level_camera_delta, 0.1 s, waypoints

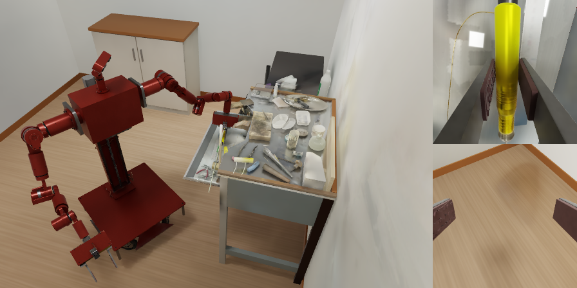R -510 1374 679, 50 66 -56, -75 -1 -67, 94. L 45 1305 1570, -10 98 -15, -99 -8 14, 21. Base. Head 47 37. Camera 1142, 0 66 75, 100 0 0

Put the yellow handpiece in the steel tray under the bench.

R500500500 L495518501500501500482 B500500500
